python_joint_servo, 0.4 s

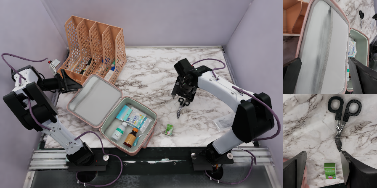R joints 26 93 70 -53 11 47, 288 -169 110, 27 -7 -96, -38 -92 -4, 55. L joints 36 110 84 -74 66 43, 326 367 165, 46 -78 -42, -28 -58 77, 79. Camera -114 44 854, 49 -1 -87, -1 -100 0
right.servo_j([0.454, 1.620, 1.217, -0.929, 0.193, 0.818])
right.gripper.move(0.055)
left.servo_j([0.621, 1.913, 1.464, -1.288, 1.149, 0.758])
left.gripper.move(0.079)

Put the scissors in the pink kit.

right.servo_j([0.334, 1.709, 1.093, -0.793, 0.216, 0.880])
right.gripper.move(0.053)
left.gripper.move(0.078)
